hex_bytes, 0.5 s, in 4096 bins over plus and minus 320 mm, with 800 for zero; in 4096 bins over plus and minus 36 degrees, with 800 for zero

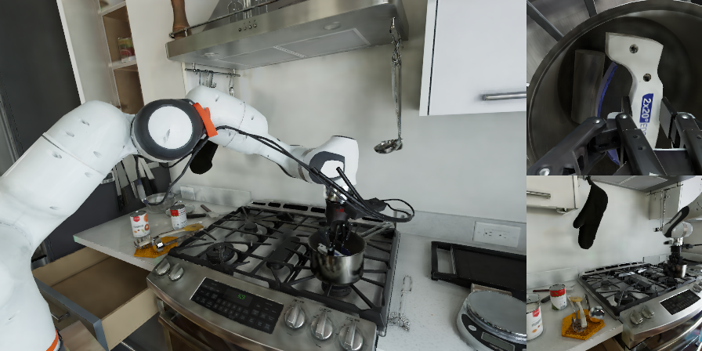R 187 430 703, -9 99 -6, -80 -10 -59, 30. Camera 546, -2 24 97, 100 7 0

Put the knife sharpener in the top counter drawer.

7EE89F644B12866819FFE
